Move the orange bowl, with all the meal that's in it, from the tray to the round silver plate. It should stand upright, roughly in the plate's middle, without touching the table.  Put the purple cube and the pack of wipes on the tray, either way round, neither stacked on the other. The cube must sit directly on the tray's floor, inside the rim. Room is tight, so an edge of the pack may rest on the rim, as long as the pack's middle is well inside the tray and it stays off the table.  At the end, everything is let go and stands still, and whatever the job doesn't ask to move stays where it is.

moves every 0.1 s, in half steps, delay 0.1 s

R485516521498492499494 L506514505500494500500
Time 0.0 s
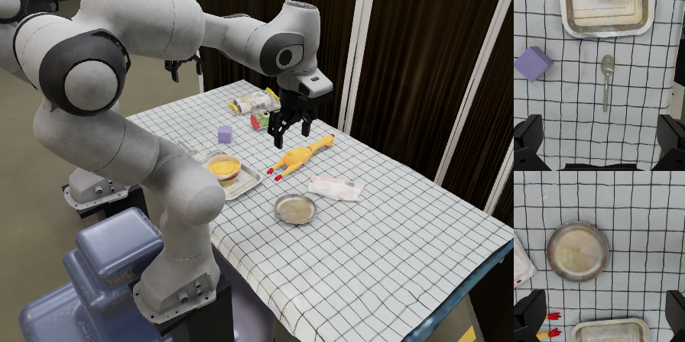C537 R526639461500600499422499437085e435554386 L444640557500600499425499434085e355553481

R469532540497484501494 L513528509500490500500
R462540550497480501500 L516536513500486500500
R453552562497476501493 L520554514499482502500
R450558564496474503493 L523564516499478502500
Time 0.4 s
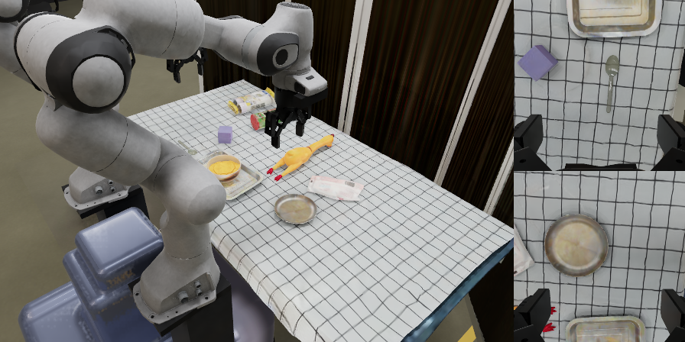C537 R523641465500600497427498432078e437553386 L446642559501600500427500432085e357553482

R445562569496474503495 L525572517498476504500
R459550551498480504500 L519558512496480503500
R460552554498480504493 L521560511496480503500
R459552555498478504493 L524560514497478501500
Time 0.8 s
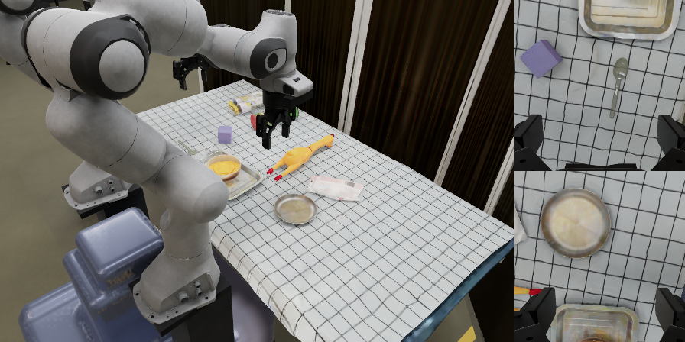C537 R516648474501600495435496424071e441551389 L449649561500600500433500426085e362550486

R451558563498474504493 L528566516499476502500
R459548551498480504500 L521556511497480501500
R456550552498480504493 L521558511497480501500
R456552556498478504493 L522560513497478501500
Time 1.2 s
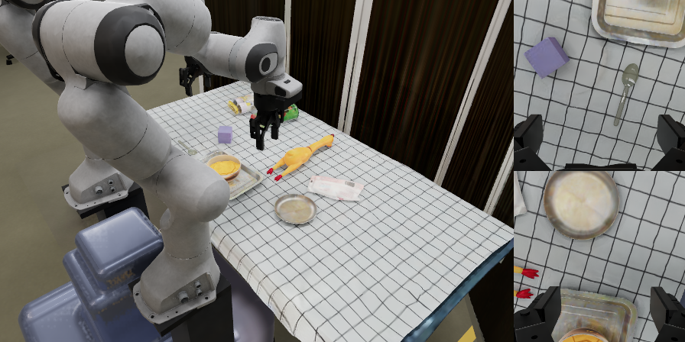C537 R510654482501600493444495417064e446549394 L452656564500600500440500420085e369548491

R450556564497474505494 L526566515497474501500
R460546554497480505500 L521556511497480501500
R458546557497480505492 L521558511497480501500
R459548564497478505493 L524560514497478501500
